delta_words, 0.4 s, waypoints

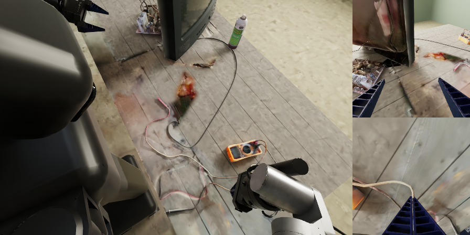R 209 665 -4, -2 100 -3, -38 -3 -93, 3. L -309 474 668, 96 29 2, 3 0 -100, 103. Camera 712, 0 91 41, 100 0 0

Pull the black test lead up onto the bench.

R right 19 up 3 away 2 tipright 1 close 3
